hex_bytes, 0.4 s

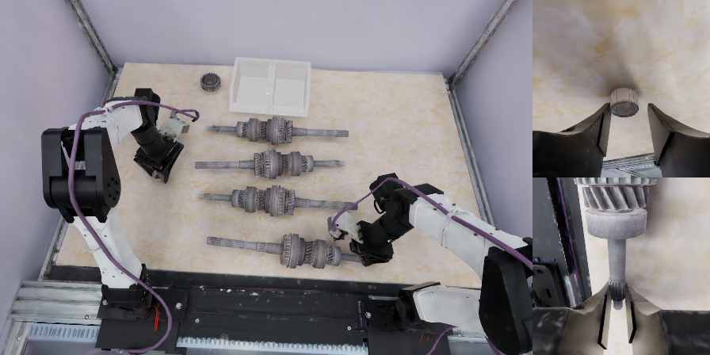R 245 814 197, -41 88 -22, 6 26 96, 17. L -300 815 436, 5 100 1, 88 -4 -47, 47. Camera 840, 0 89 46, 100 0 0

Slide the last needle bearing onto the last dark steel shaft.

800800800800800800FFF85F7E68497F9565812786
